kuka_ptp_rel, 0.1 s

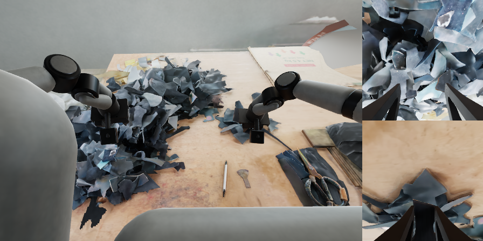R joints -47 41 -53 -78 -65 -49 -51, 533 -210 91, 15 -5 -99, 14 99 -3, 22. L joints -44 72 -46 -113 -55 -43 -55, 476 270 192, 26 7 -96, -17 98 3, 52. Torso joints 610. Base. Camera 64 58 628, 70 -1 -72, -1 -100 0

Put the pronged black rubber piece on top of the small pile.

R: PTP_REL {A1 0.29, A2 -2.39, A3 2.38, A4 4.12, A5 -3.42, A6 -1.33, A7 2.42}
R: GRIP(0.0)
L: GRIP(53.4)
